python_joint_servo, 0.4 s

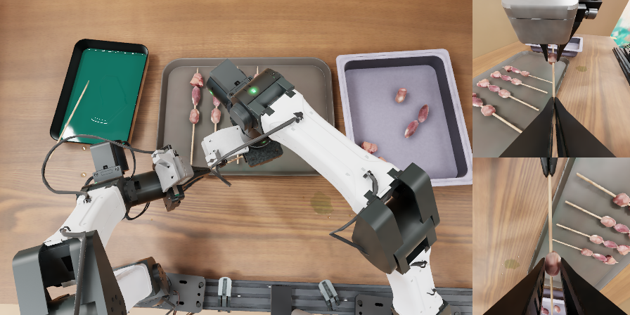R joints 48 126 113 -75 -1 -70, 289 77 117, 0 5 -100, 89 46 3, 22. L joints 22 79 22 -18 68 73, 235 174 99, 43 -83 -35, -89 -46 1, 3. Camera 32 53 880, 29 7 -95, 11 -99 -4
right.servo_j([0.841, 2.193, 1.974, -1.317, -0.019, -1.219])
right.gripper.move(0.022)
left.servo_j([0.377, 1.374, 0.392, -0.311, 1.187, 1.268])
left.gripper.move(0.003)

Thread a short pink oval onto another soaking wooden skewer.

right.servo_j([0.844, 2.199, 1.971, -1.319, -0.035, -1.224])
right.gripper.move(0.012)
left.servo_j([0.377, 1.374, 0.393, -0.311, 1.204, 1.266])
left.gripper.move(0.000)
